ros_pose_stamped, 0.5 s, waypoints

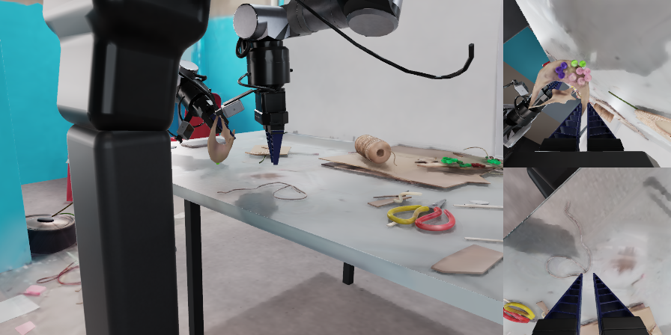R 248 -106 61, 0 0 -100, 52 85 0, 21. L 326 141 76, -4 -85 -52, 72 34 -60, 12. Camera -375 -754 248, 64 74 -22, 76 -65 0
right_pose: {position: {x: 0.2477, y: -0.1063, z: 0.0615}, orientation: {x: 0.270, y: 0.963, z: 0.001, w: 0.000}}
right_gripper: {position: 0.0213}
left_pose: {position: {x: 0.3258, y: 0.1408, z: 0.0764}, orientation: {x: 0.352, y: 0.798, z: -0.456, w: 0.175}}
left_gripper: {position: 0.0122}

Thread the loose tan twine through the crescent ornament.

right_pose: {position: {x: 0.2480, y: -0.1032, z: 0.0352}, orientation: {x: 0.284, y: 0.959, z: 0.002, w: 0.001}}
right_gripper: {position: 0.0218}
left_pose: {position: {x: 0.3251, y: 0.1393, z: 0.0773}, orientation: {x: 0.353, y: 0.797, z: -0.457, w: 0.175}}
left_gripper: {position: 0.0000}
